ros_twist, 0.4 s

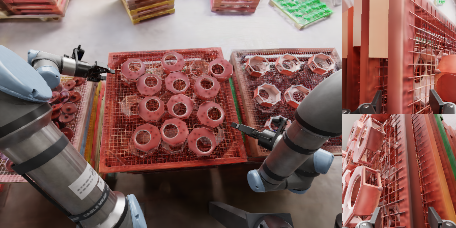R 421 -246 65, 57 64 -51, 4 -64 -77, 66. L 700 357 66, 22 -74 -63, 5 -64 77, 67. Camera 184 54 762, 39 -1 -92, -1 -100 1

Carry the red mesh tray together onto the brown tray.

right_twist: {linear: {x: 0.000, y: 0.000, z: 0.019}, angular: {x: 0.00, y: -0.01, z: 0.00}}
right_gripper: {position: 0.014}
left_twist: {linear: {x: 0.000, y: 0.000, z: 0.019}, angular: {x: 0.00, y: 0.00, z: 0.00}}
left_gripper: {position: 0.013}
